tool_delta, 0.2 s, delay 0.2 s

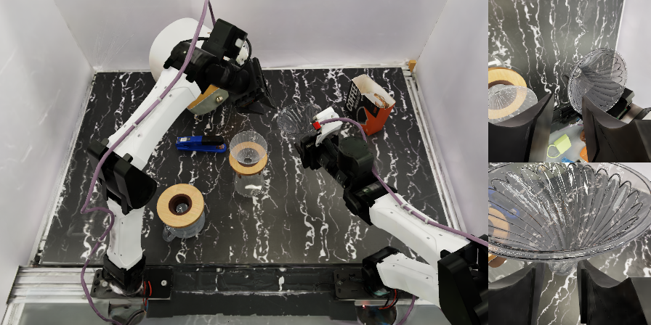R 125 761 524, -49 19 85, 86 -7 51, 35. L 28 661 561, 57 74 35, 79 -61 1, 29. Camera 952, -3 85 52, 100 4 0

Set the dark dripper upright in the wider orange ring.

R501500499500501500465 L489502527498502500499
